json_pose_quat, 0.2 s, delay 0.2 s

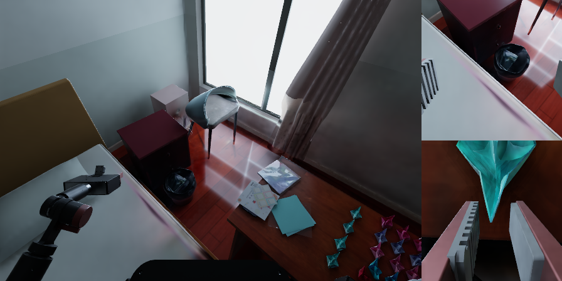R 170 -440 39, 5 -4 -100, -65 -76 0, 18. L 549 391 215, 75 -1 -66, 1 -100 2, 70. Base. Camera 106 0 881, 69 0 -72, 0 -100 0
{"right": {"position": [0.170, -0.440, 0.039], "rotation": [0.010, 0.937, -0.347, 0.032], "gripper": 0.018}, "left": {"position": [0.549, 0.391, 0.215], "rotation": [0.008, 0.911, 0.011, 0.412], "gripper": 0.070}, "base": [0.000, 0.000, 0.000]}

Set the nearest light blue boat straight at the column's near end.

{"right": {"gripper": 0.003}}
